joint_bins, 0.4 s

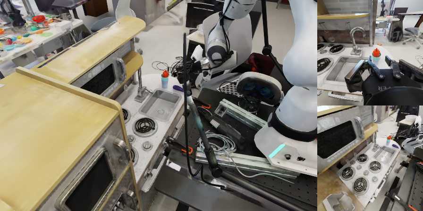R joints -47 51 1 -112 116 125 17, 544 -348 141, 90 12 -41, 13 -99 -1, 54. Camera 186 539 769, 34 -64 -69, -88 -47 0

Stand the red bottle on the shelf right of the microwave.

127 128 129 128 128 129 127 156
